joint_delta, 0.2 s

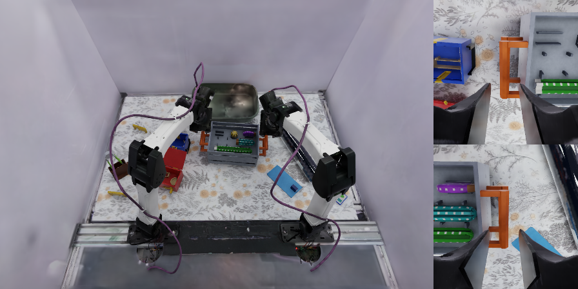R joints 23 101 91 -55 13 26, 372 -172 160, 47 -6 -88, -10 -99 1, 39. L joints -28 111 105 -59 -10 -21, 396 113 160, 45 -4 -89, -9 -100 0, 37. Camera -196 38 975, 54 1 -84, 0 -100 -1

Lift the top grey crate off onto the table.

R500500500500500500499 L499493485527496512501
